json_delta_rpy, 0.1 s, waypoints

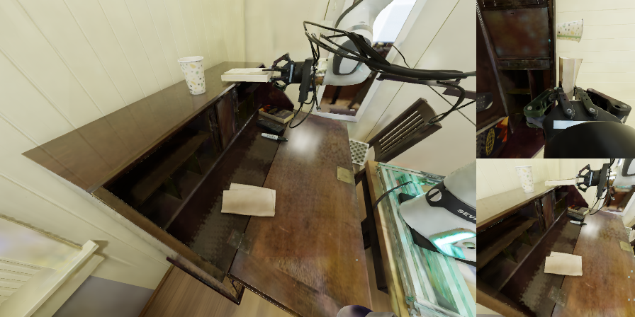R 618 -250 283, 99 8 -7, 7 0 100, 25. Camera 413 412 454, 35 -64 -69, -90 -44 -5

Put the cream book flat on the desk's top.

{"arm": {"position": {"x": 58.1, "y": -5.0, "z": 0.0}, "rotation": {"roll": -0.6, "pitch": -1.3, "yaw": 0.0}, "grip": 0.00}}
